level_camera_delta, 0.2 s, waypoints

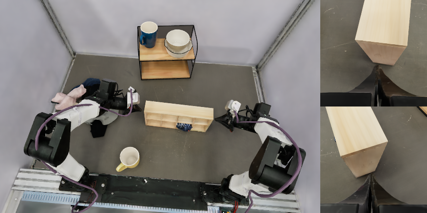R 283 807 377, -81 36 47, 47 -7 88, 0. L -79 807 423, 91 41 9, 5 10 -99, 0. Camera 921, 2 88 48, 100 -2 0

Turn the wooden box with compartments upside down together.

R500499504501500498500 L500501500499499500500
